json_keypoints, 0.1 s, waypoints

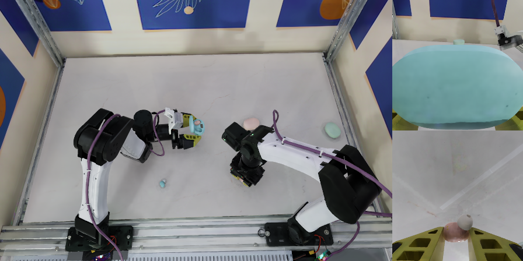R 167 -145 44, -6 7 -100, -66 -75 -1, 20. L 330 -2 96, 8 -100 -3, -100 -8 4, 58. Camera -179 -1 959, 51 0 -86, -2 -100 -2
{"right": {"points": [174.4, -153.0, 163.3, 180.1, -130.1, 44.0, 153.7, -159.8, 43.7]}, "left": {"points": [320.8, 117.3, 99.0, 291.2, -5.3, 97.4, 368.6, 0.7, 94.2]}}

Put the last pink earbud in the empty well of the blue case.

{"right": {"points": [211.2, -179.5, 176.8, 212.1, -158.7, 57.2, 190.8, -189.1, 57.5]}, "left": {"points": [319.3, 117.5, 100.1, 294.8, -4.9, 97.7, 363.5, 0.8, 95.1]}}
